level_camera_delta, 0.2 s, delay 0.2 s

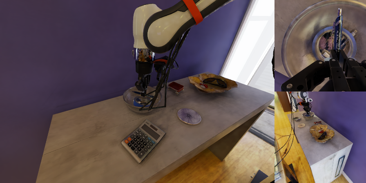R 26 296 449, 0 100 -2, -47 -2 -88, 11. Camera 382, -1 53 84, 100 2 0

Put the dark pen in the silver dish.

R493524504502502499489
